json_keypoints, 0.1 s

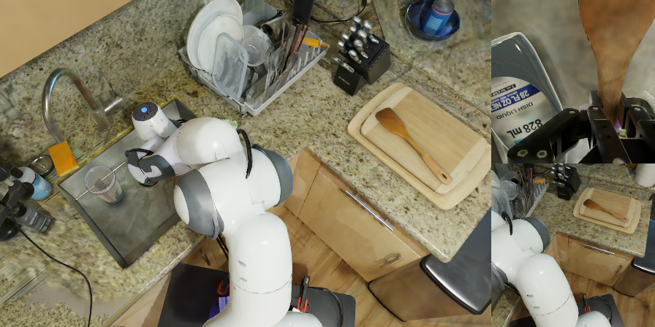R 473 381 -31, -2 -2 -100, -69 72 0, 21. Camera 1 32 1081, 44 8 -90, 18 -98 0
{"arm": {"points": [476.2, 382.7, 89.2, 487.6, 365.9, -30.9, 459.2, 395.4, -30.7]}}

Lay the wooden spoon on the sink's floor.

{"arm": {"points": [467.6, 386.1, 43.7, 474.6, 378.6, -76.3, 460.4, 393.3, -76.3]}}
